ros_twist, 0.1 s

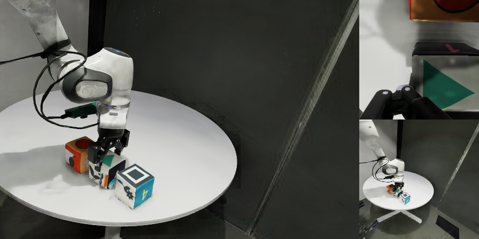R 554 -39 57, 0 0 -100, 100 0 0, 69. Camera 97 -468 534, 82 40 -42, 51 -83 20

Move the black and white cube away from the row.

twist: {linear: {x: 0.001, y: 0.005, z: 0.000}, angular: {x: 0.00, y: 0.00, z: 0.00}}
gripper: {position: 0.029}
